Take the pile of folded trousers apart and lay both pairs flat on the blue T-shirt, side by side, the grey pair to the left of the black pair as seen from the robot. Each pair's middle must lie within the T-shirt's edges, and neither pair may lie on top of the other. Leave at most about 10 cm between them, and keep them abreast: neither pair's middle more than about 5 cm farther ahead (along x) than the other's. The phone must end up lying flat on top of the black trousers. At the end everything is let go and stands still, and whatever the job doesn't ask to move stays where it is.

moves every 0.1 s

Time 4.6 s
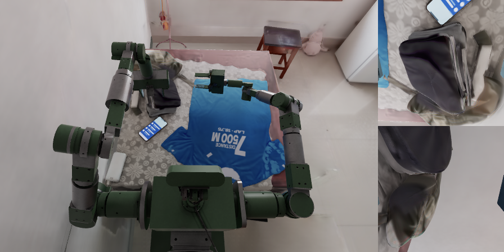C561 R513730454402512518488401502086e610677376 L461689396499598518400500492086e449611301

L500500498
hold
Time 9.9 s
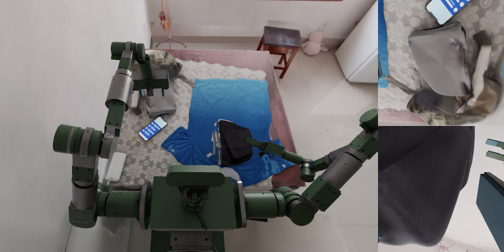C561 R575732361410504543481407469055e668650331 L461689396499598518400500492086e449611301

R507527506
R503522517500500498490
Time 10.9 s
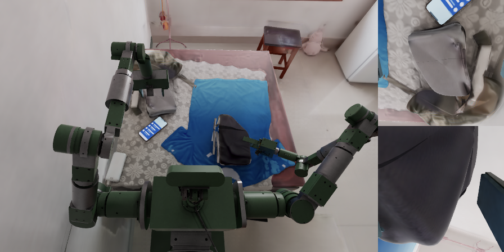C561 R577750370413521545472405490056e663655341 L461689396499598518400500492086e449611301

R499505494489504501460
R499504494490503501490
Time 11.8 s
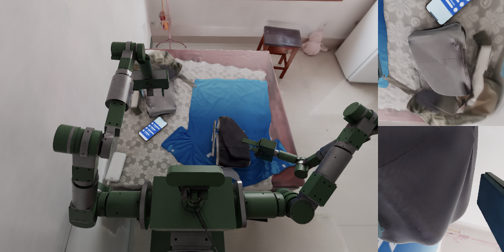C561 R576752367415527545474404507059e661653342 L461689397499598518400500491086e450612302

R500500501500500500520 L505517518500496501500
R507501499495501495514 L509528528499494501500
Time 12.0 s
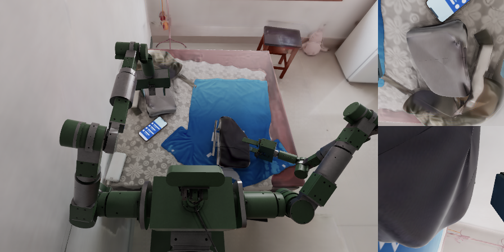C561 R577753366415529545472404509076e660651341 L463693402497598517401500487086e451614307

R514501498491501490500 L511536536498492501500e501517546
R526499497491498486500 L512540539498491502500e499521552
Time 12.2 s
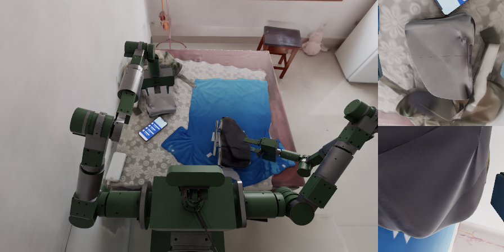C561 R581753365418539542464408517076e654642339 L465701410495599516402498480086e452618317

R536499496490495485500 L512542540498491502500
R543491493493491486500 L513543541498491502500
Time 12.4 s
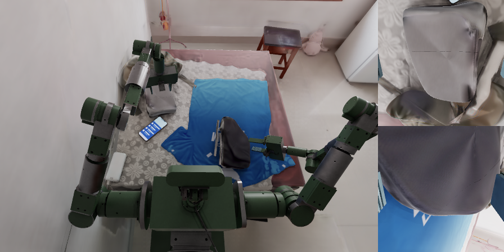C561 R589752364421550535454414522076e646632335 L468710419493599515404497473086e453625328

R547485490497487488500 L513543541498491502500
R542469488499486492500 L512541538498491501500e497542552
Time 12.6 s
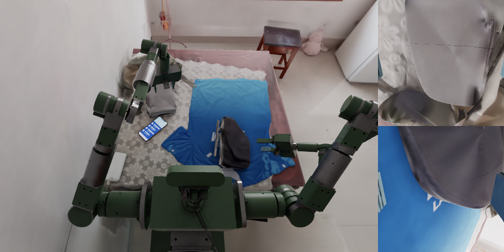C561 R599747362422557526446418518076e639625332 L471718428491599513406496466086e454633339

R535454484499485496500 L511539535498492501500e493544550
R533448483500484497506 L507529526498494501500
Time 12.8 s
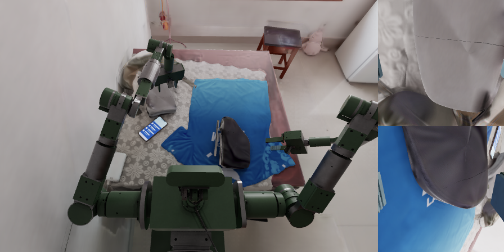C561 R606736358421559516443419512078e633620327 L473725435489599512408495461086e453642348

R533447483501484497506 L505521517498496501500
R531450484501486498500 L503511508
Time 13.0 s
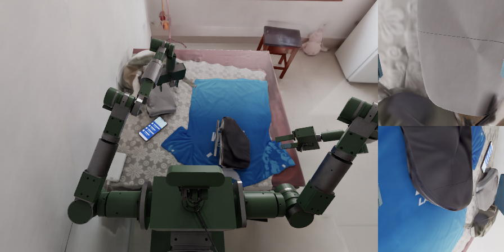C561 R613725354420560507440420505082e629616323 L474729438488599510409494459086e453647353

R530453485500487498500e488490488 L501504501
R522464489500490498500e491494494
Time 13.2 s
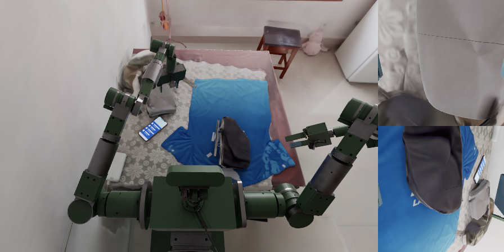C561 R619716351421561500439421499082e627614320 L474729438488599510409493459086e453648354

R515476494500493499500
R507489497500497500500
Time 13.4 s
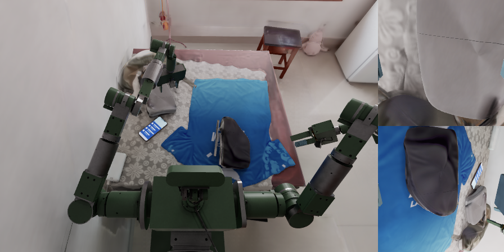C561 R622711350421561496439421496082e627613319 L474729438488599510409493459086e453648354

R502498500 Le495499502
Le495499502
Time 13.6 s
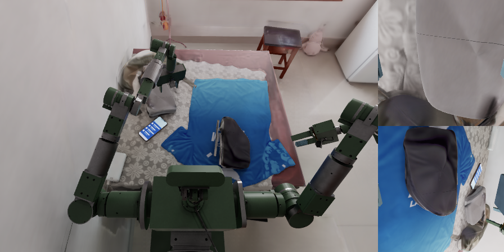C561 R622711350421561496439421496082e627613319 L474729438488599510409493458086e453648354

hold
hold
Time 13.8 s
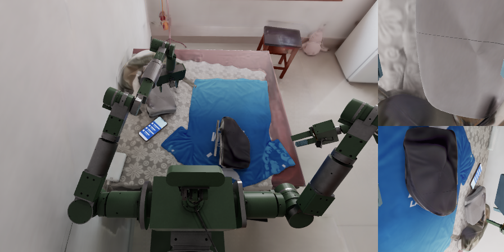C561 R622711350421561496439421496082e627613319 L474729438488599510409493458086e452648354

hold
hold
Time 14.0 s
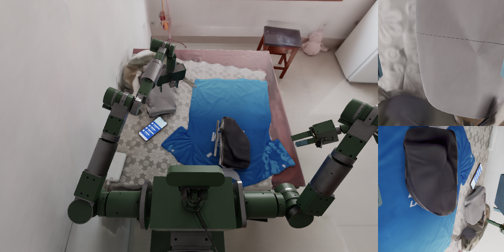C561 R622711350421561496439421496082e627613319 L474729438488599510409493458086e452648354

hold
hold
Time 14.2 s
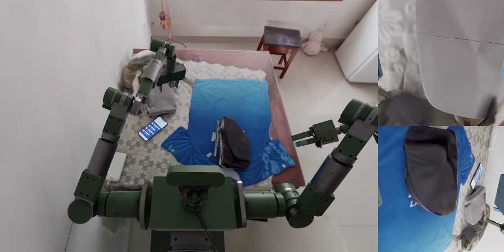C561 R622711350421561496439421496082e627613319 L474729438488599510409493459086e452648354

hold
L500510509503501503493
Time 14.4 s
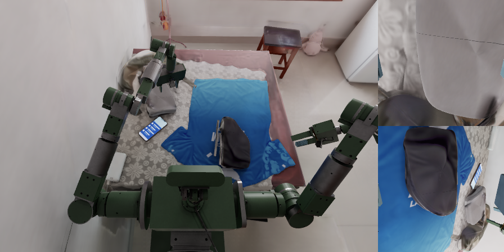C561 R622711350421561496439421496082e627613319 L473730439487599511409493459084e453648354

L500519518507501506493
L500527523509501508486
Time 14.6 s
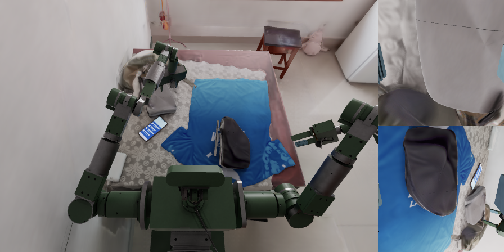C561 R622711350421561496439421496082e627613319 L473734444482597517410491458077e455652355

L500530526510501509488
L499530522508501507491
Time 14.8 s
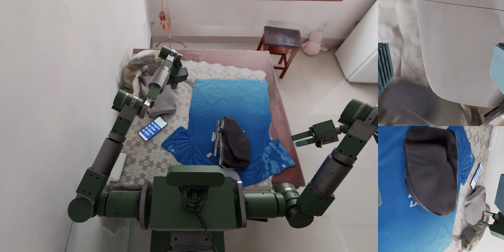C561 R622711350421561496439421496082e627613319 L473741449476594524410488458068e458657356

L498527517506501505493
L497523512503501503500
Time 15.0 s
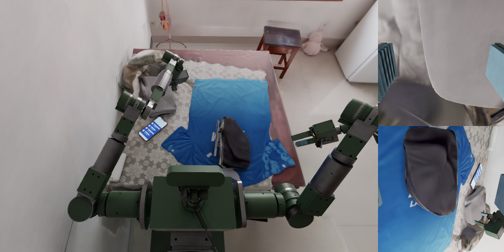C561 R622711350421561496439421496082e627613319 L472745452474593527410487458064e460660357

L496520508e494512510
L495518506e492508509
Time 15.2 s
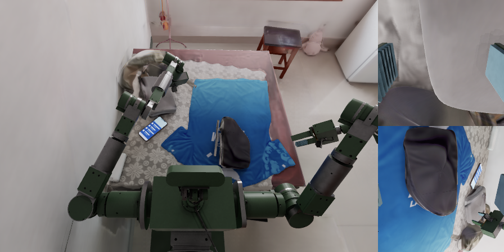C561 R622711350421561496439421496082e627613319 L472750454473592528410486459064e459663359

L495517505
L498510502500500500460
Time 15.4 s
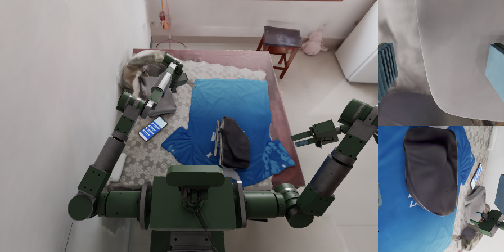C561 R622711350421561496439421496082e627613319 L471753455473592528410486459056e458664360

L499502500501500500460
L501500500501500500460
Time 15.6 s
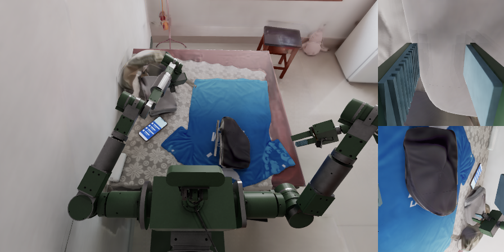C561 R622711350421561496439421496082e627613319 L470752456473592530410487459025e458664360

L501500500500500500468
L501502499499500500482
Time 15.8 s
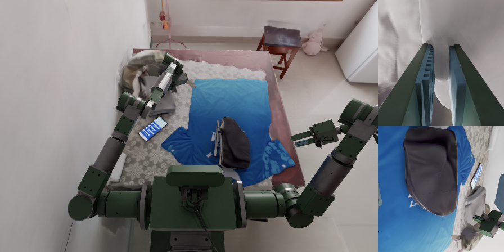C561 R622711350421561496439421496082e627613319 L471752456473591530410487459010e458664360

L500502499499500500491
L499501499500499500491
